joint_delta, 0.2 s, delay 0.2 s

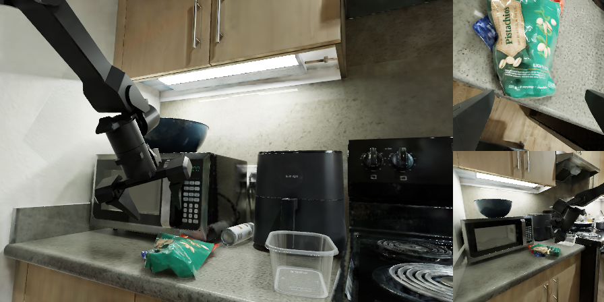R joints 11 104 81 -36 12 -13, 450 52 135, 53 -11 -84, 27 -92 29, 86. Camera -27 -292 200, 92 38 11, 37 -93 3

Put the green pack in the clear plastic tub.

R529586521517528460500
